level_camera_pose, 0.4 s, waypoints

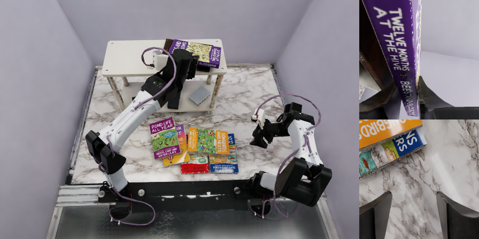R 346 822 371, -60 75 28, 43 1 90, 64. L 59 543 564, 21 29 93, 10 -96 27, 19. Camera 945, 0 87 49, 100 0 0
R586705343440575528543501590064 L515636391521529593510404527019

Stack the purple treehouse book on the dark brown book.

R586705343440575528543501590065 L509635397507527596503404527000
